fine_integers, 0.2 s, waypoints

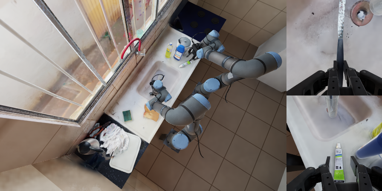R 291 -463 221, 26 46 -85, 87 -50 -1, 45. L 388 -9 65, 0 0 -100, -64 -77 0, 15. Camera 268 392 1474, 15 -22 -96, -84 -55 0
29108,-46257,22133,-24042,-13933,-6800,4451,38795,-904,6488,-29492,10728,-21,1517

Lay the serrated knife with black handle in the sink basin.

29115,-46249,22147,-24040,-13932,-6800,4486,38448,-1754,2179,-29492,10741,33,0
